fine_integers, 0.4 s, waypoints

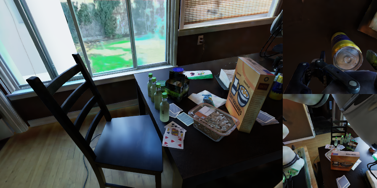R 365 -558 128, -1 2 -100, 99 -11 -1, 83. Camera 95 396 514, 78 -33 -53, -44 -89 -8
36497,-55803,12823,-23309,-20775,-41,8347

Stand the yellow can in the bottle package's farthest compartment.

36574,-56182,12769,-23373,-20934,36,8381
